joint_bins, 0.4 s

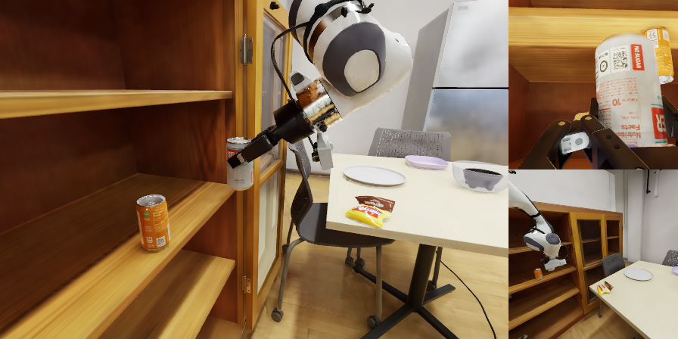R joints 29 14 -11 -128 107 146 -137, 593 264 248, 46 68 -56, -84 54 -3, 58. Camera 100 398 385, 90 -31 -30, -33 -94 0

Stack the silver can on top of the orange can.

136 135 135 142 124 136 140 53
